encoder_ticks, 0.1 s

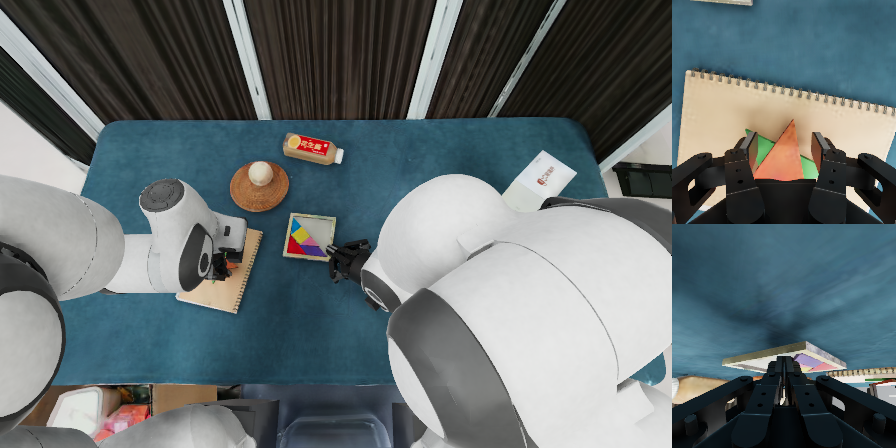R joints 37 21 -10 -150 155 132 -37, 413 10 28, 55 61 -57, -75 67 0, 1. L joints 26 8 -22 -159 3 166 47, 379 259 38, 0 -4 -100, -100 2 0, 48. Camera 111 -9 867, 41 2 -91, 2 -100 -1
2470,2287,1936,342,3807,3549,1632,1,2340,2134,1799,236,2081,3934,2587,48

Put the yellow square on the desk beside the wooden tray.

2471,2327,1937,352,3812,3556,1628,0,2353,2076,1765,227,2006,3889,2642,48
